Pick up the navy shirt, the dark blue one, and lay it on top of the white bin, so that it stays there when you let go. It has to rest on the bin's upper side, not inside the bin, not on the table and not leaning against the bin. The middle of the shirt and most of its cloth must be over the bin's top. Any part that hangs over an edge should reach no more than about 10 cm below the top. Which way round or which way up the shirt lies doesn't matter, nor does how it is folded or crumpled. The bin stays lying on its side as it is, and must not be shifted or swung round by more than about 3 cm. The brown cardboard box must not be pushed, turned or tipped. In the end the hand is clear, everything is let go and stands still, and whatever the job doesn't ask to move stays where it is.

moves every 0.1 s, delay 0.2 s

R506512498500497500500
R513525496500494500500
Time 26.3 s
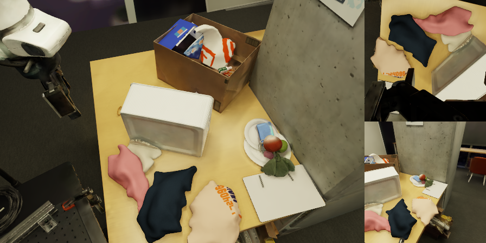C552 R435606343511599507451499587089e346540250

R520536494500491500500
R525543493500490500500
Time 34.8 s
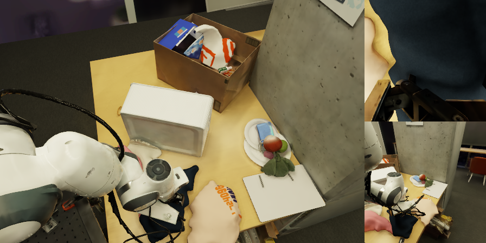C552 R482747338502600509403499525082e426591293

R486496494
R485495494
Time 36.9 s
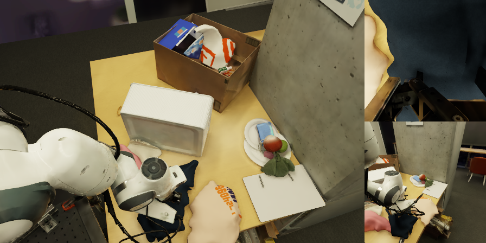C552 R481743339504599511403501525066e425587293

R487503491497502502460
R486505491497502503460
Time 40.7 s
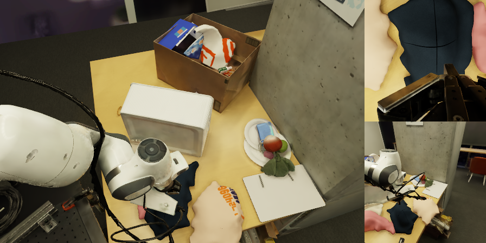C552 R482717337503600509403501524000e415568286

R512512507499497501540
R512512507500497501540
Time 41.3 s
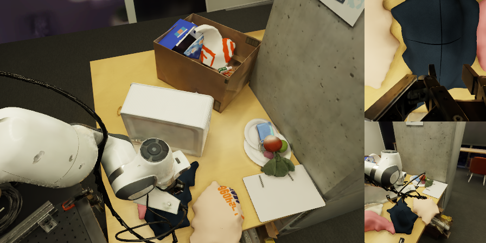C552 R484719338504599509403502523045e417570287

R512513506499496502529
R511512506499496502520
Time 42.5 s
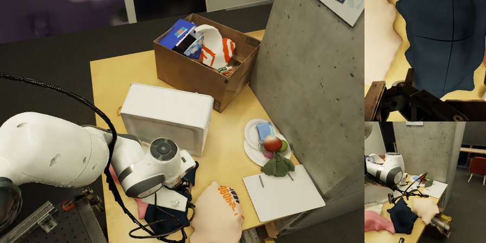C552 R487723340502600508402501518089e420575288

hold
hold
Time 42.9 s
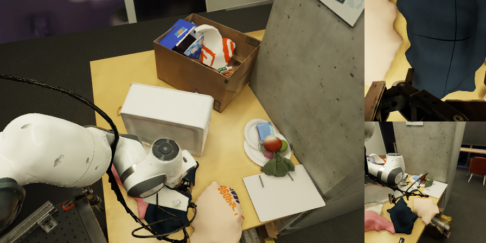C552 R488724340502600508402500518089e421576288

R499498499
R499498499
R499498499
R499498499
R499498499
R499498499
R499498499
R499498499
R499498500
R498498500
R498499500
R498499499
R498500499
R498500499
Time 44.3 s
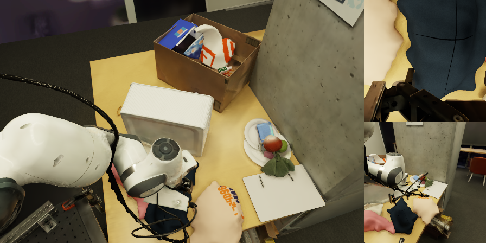C552 R488723340502600508402500518089e420576288

hold
hold
hold
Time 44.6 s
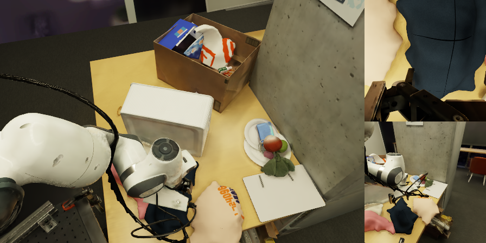C552 R488723340502600508402500518089e420576288

hold
hold
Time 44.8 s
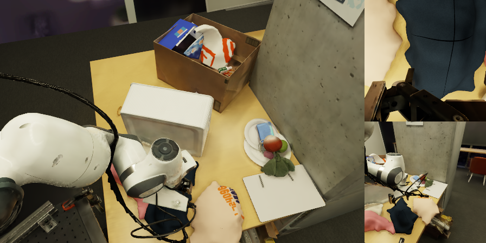C552 R488723340502600508402500518089e420576288

R500512502
R500523502
R501538504
R503550506
R507544508
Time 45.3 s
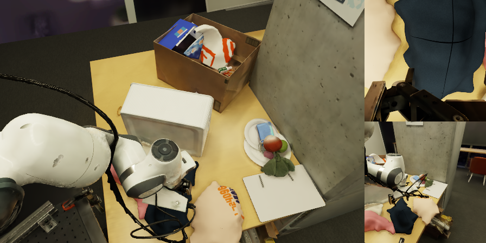C552 R487725339501600508402499518089e421577288

R510545510
R513545511501499497500
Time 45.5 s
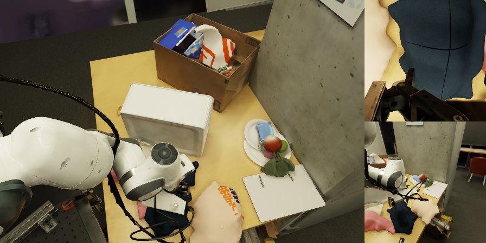C552 R485730339500600507402498518089e422579289

R513542511501499497500
R513539510501499497500
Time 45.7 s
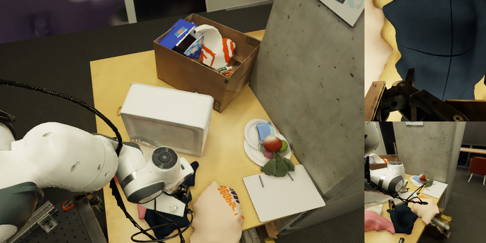C552 R485735339499600508402498518089e424583290

R513535509501499497500
R512532509501499497500
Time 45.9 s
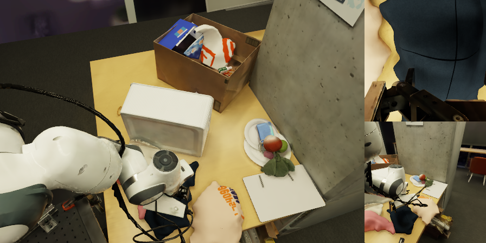C552 R485738340499600508402498518089e425586291

R512525508501500497500
R511520507500500497500
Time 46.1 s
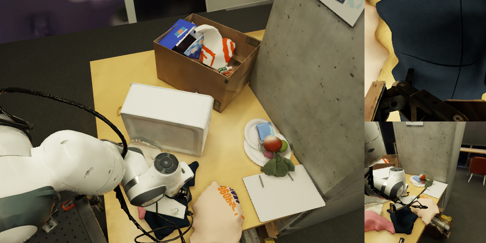C552 R485743340499600508402498518089e427590292

R511514507500500497460
R510509506500500497460
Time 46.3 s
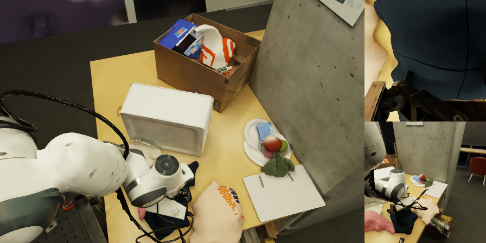C552 R485746341499600508402497518089e427592292

R508507505500500497460
R506507504500500497460
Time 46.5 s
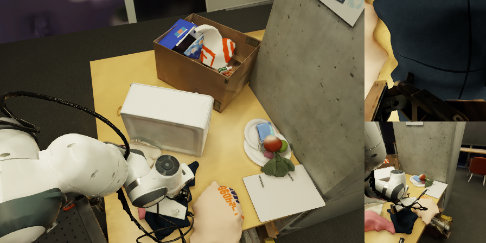C552 R486746341499600508402498518082e428593293

R503507502500500497460
R500506501500500497460
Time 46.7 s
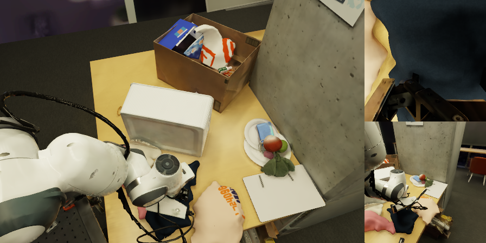C552 R486746341499600508402498518076e427593293

R497505500500500497460
R494505499
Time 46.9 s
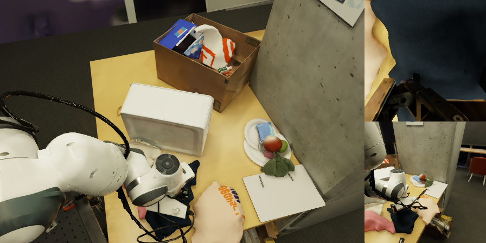C552 R486745342500600509402498518074e427592293

R495506498500500498460
R494506498500500498460
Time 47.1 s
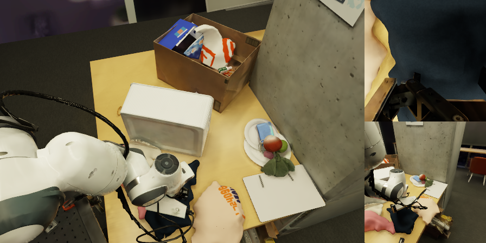C552 R486745342500600509402498517072e427592293

R494507497499500498460
R494508497499500499460
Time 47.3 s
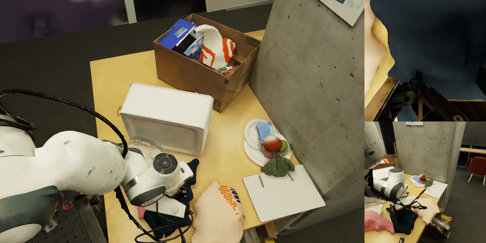C552 R485744342500600509401499517067e427591293

R495509497499501499460
R497511496499501499460
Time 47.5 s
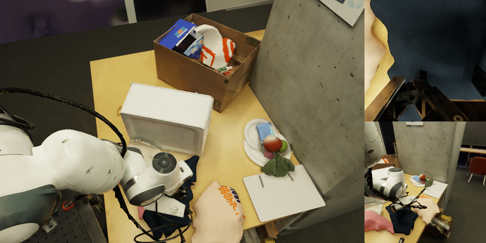C552 R485743342501600509401499517058e426590293

R497514496499501499460
R496516496499501499460
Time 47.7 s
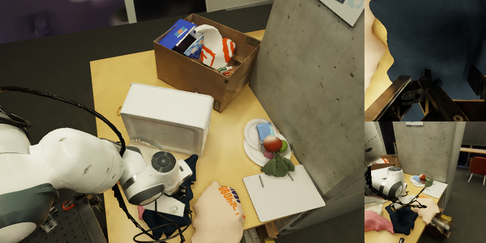C552 R485742342501600509401499517048e426589292

R496518496499501499462
R495519496499501499468
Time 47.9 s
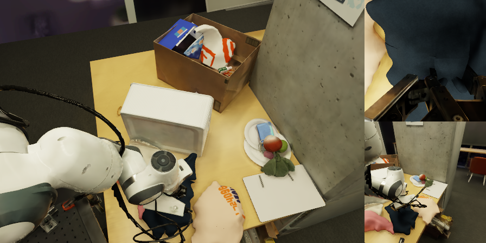C552 R485741342501600509401500517036e426588292

R496519496499501500468
R496519496499501500468
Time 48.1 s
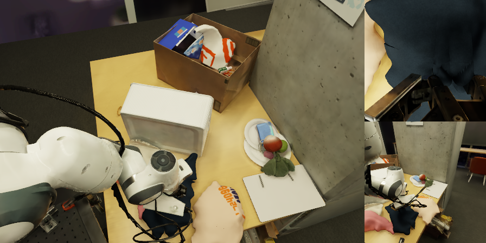C552 R485740342501600509401500517033e425588292

R496519496
R497515497
R498510497
R499506498
R500501499
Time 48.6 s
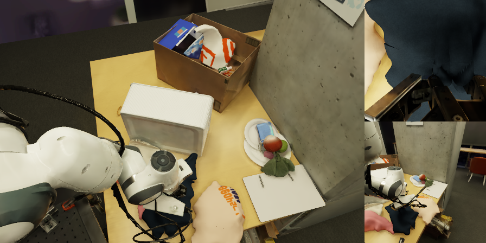C552 R485740342501600509401500517032e425588292

R499498499
R499496499
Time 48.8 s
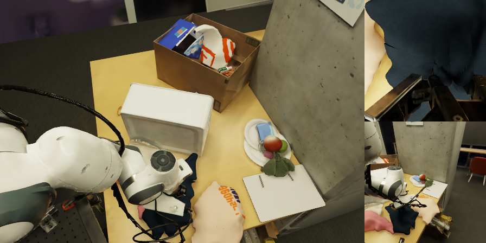C552 R485740342501600509401500517032e425588292

R499494499
R499493499
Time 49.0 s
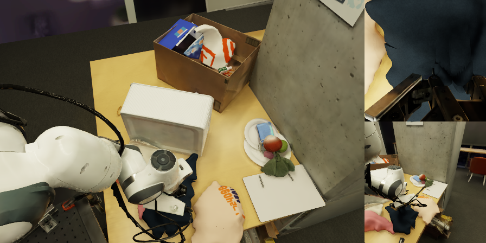C552 R485739342501600509401500517031e425587292

R499492499
R499492499
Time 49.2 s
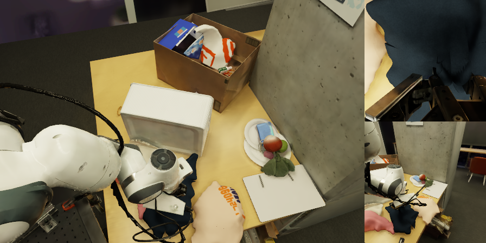C552 R485738342501600509401500516031e425586292

R500500500500500500490
R500500500
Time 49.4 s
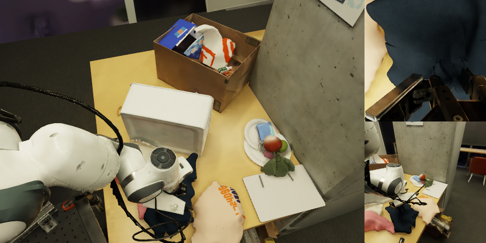C552 R485736342501600509401500516030e424585292

hold
hold
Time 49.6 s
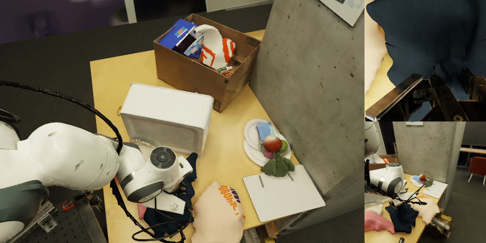C552 R485736342501600509401500516030e424584291

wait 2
R501497501
R501494501
R501491501
R501488501
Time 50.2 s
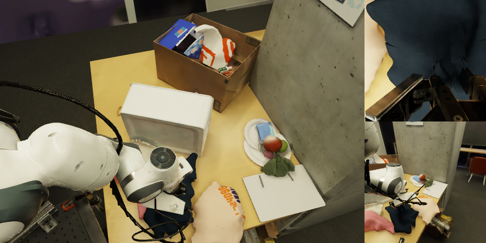C552 R485736342501600509401500516030e424584291

R500486500
R498485500
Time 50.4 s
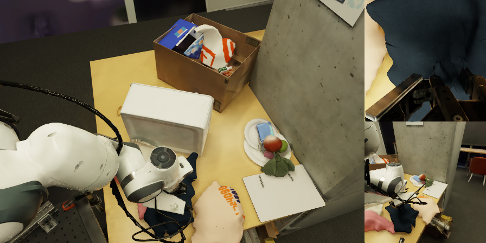C552 R485735342501600509401500516030e424584291

R498489499
R497492499
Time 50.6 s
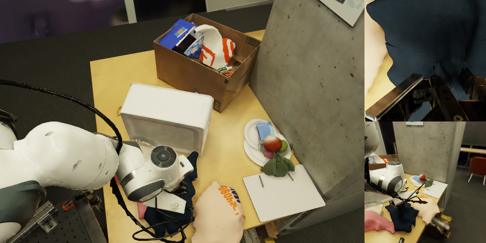C552 R486734342502600509401500516030e424583291

R497496499
R497498499
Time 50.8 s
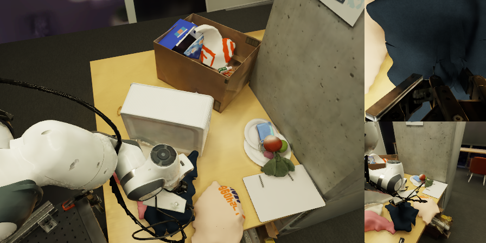C552 R486732342502600509401500516030e423582290

R498498499
R499498500
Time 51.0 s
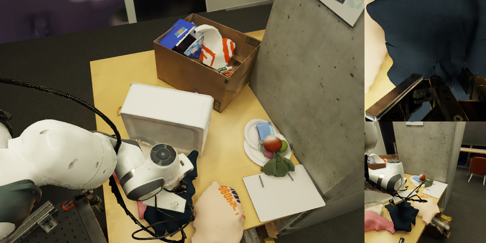C552 R486732342501600509401500516030e423581290

R499497500
R499498500
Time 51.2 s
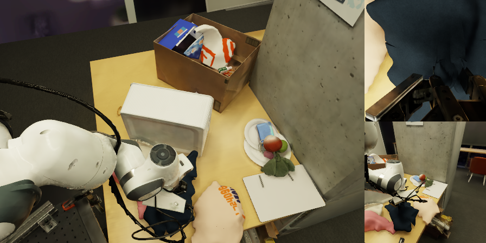C552 R485732342501600509401500516030e423581290

hold
hold
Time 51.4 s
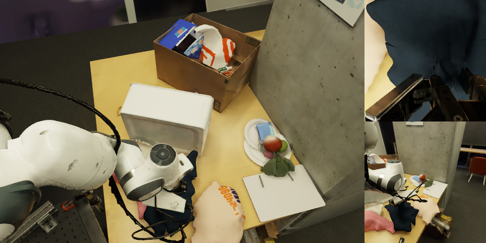C552 R485731342501600509401500516030e423581290

hold
hold
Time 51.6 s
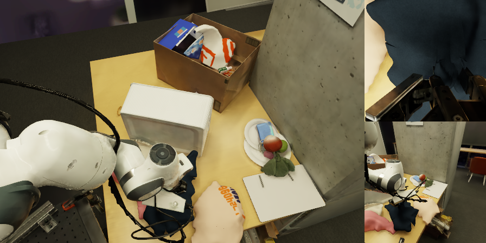C552 R485731342501600509401500516030e423581290

hold
hold
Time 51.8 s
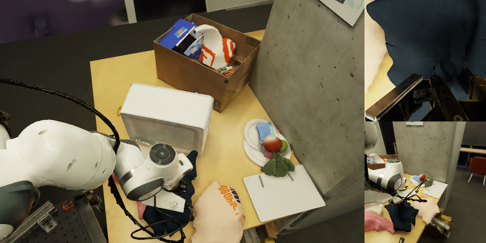C552 R485731342501600509401500516030e423581290

R500490498500502500490
R500479495500503500490
R499466493500505500490
R497457492501507500490
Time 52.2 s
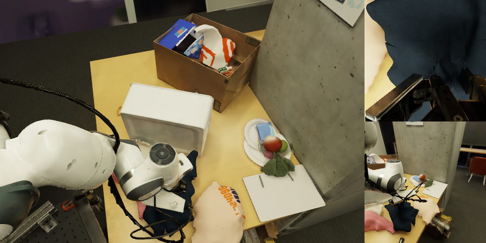C552 R485730342501600509401500517030e423580290

R496451493501510501490
R494449495501512501490
